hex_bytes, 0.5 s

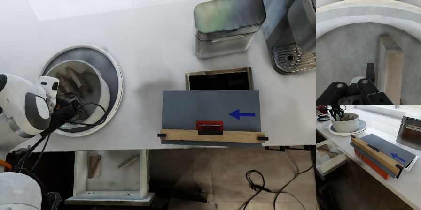R -475 757 117, 3 100 -7, -84 -2 -55, 53. Camera 881, -16 97 18, 99 16 0

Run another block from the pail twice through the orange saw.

7FE80089A7FA7F97F9660
